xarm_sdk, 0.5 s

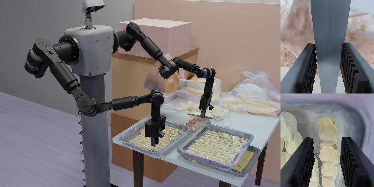R 562 -139 81, 0 -1 -100, -6 -100 1, 23. L 655 291 112, -12 -2 -99, 16 -99 0, 21. Camera 1325 -1425 912, -52 78 -34, 83 56 0
right.set_servo_cartesian([562.0, -139.0, 81.4, 179.5, 0.2, -3.3])
right.set_gripper_position(242)
left.set_servo_cartesian([655.1, 290.7, 111.9, -180.0, 6.9, 9.2])
left.set_gripper_position(221)

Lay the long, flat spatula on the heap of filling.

right.set_gripper_position(249)
left.set_servo_cartesian([656.1, 290.8, 107.7, -180.0, 6.8, 9.0])
left.set_gripper_position(158)
